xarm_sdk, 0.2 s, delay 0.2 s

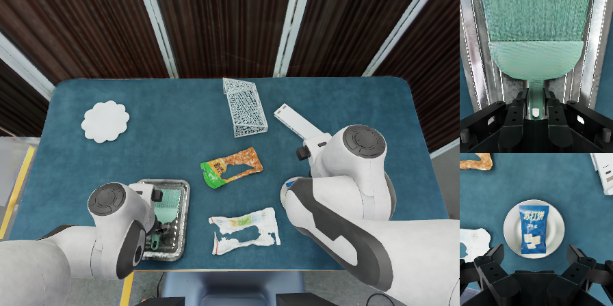R 386 -244 118, -1 -1 -100, 29 -96 1, 85. L 291 215 34, -10 -1 -100, -7 -100 1, 19. Camera 216 -15 849, 36 0 -93, -3 -100 -1
right.set_servo_cartesian([385.5, -244.0, 118.1, 179.5, 0.6, 16.8])
right.set_gripper_position(847)
left.set_servo_cartesian([291.3, 215.2, 33.9, 179.2, 5.6, -4.3])
left.set_gripper_position(192)

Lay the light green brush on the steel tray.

right.set_servo_cartesian([385.4, -243.9, 118.1, 179.5, 0.7, 16.7])
right.set_gripper_position(848)
left.set_servo_cartesian([295.7, 217.8, 29.7, 179.7, 5.7, -4.3])
left.set_gripper_position(3)
